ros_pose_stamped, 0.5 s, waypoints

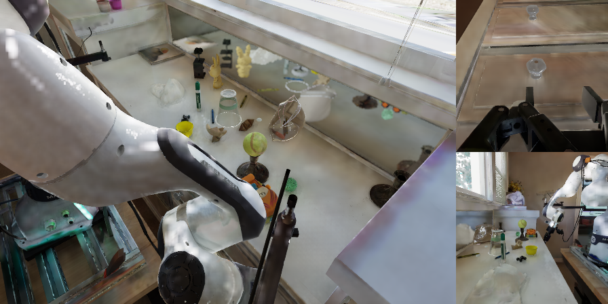R 247 -462 -85, 44 0 -90, 1 100 1, 57. Camera 57 -613 587, 45 57 -69, 79 -62 0
pose: {position: {x: 0.2475, y: -0.4616, z: -0.0855}, orientation: {x: 0.007, y: 0.975, z: 0.002, w: 0.224}}
gripper: {position: 0.0566}

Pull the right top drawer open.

pose: {position: {x: 0.2714, y: -0.4829, z: -0.1575}, orientation: {x: 0.001, y: 0.972, z: 0.008, w: 0.235}}
gripper: {position: 0.0572}
